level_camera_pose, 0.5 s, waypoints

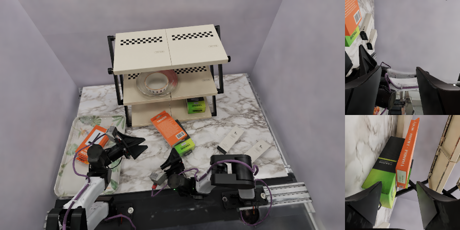R -13 890 362, -42 23 88, -16 -97 17, 57. L -145 754 359, 79 2 62, -5 -100 8, 59. Camera 962, -2 83 55, 100 2 0
R497723340458523588484403517057 L464689340579502562495400508059

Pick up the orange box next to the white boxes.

R495722343456518588490402516056 L464688339580501560495400507060
